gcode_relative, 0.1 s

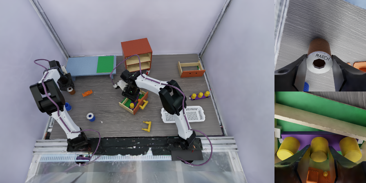R 300 5 44, 5 24 -97, 94 -35 -4, 29. L 389 468 50, 32 13 -94, 39 -92 0, 43. Camera -164 -24 929, 51 0 -86, -1 -100 -1

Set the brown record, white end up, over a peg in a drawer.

T1 G91 G1 X0.5 Y-0.1 Z0.4 A0.2 B0.0 C-1.9 S0.0
T2 G91 G1 X0.0 Y0.0 Z0.0 A0.0 B0.0 C0.0 S0.0
